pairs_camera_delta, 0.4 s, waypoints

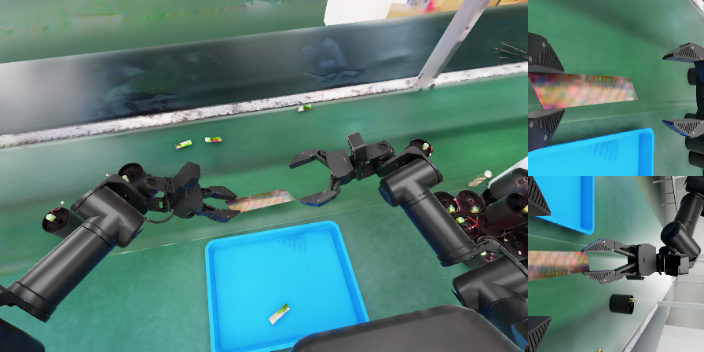R 71 26 750, -92 34 20, -20 -84 50, 108. L -88 85 773, 73 17 67, 25 84 -49, 44. Camera 784, 0 -50 -87

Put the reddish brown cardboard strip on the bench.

R: position x=-13 y=+14 z=+16 rotation rx=+1.0 ry=-0.2 rz=-3.1 | L: position x=+0 y=+0 z=+0 rotation rx=+0.0 ry=+0.0 rz=+0.1 grip=-44
